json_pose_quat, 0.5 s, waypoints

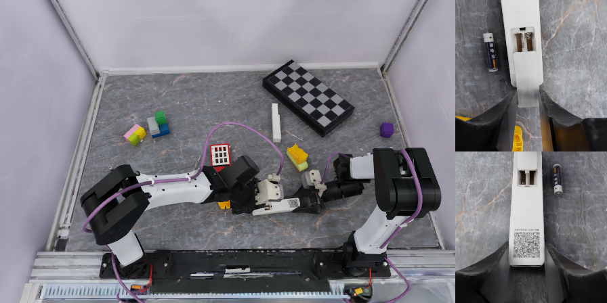R 180 -162 18, -9 93 -36, 99 10 0, 36. L 165 -25 40, 2 -56 -82, -100 -3 -1, 23. Camera -164 13 955, 49 3 -87, 0 -100 -3
{"right": {"position": [0.180, -0.162, 0.018], "rotation": [0.420, -0.555, -0.612, -0.377], "gripper": 0.036}, "left": {"position": [0.165, -0.025, 0.040], "rotation": [0.204, 0.686, -0.665, 0.215], "gripper": 0.023}}

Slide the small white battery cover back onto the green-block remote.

{"right": {"position": [0.180, -0.164, 0.016], "rotation": [0.415, -0.559, -0.617, -0.367], "gripper": 0.009}, "left": {"position": [0.166, -0.027, 0.036], "rotation": [0.203, 0.688, -0.665, 0.209], "gripper": 0.017}}
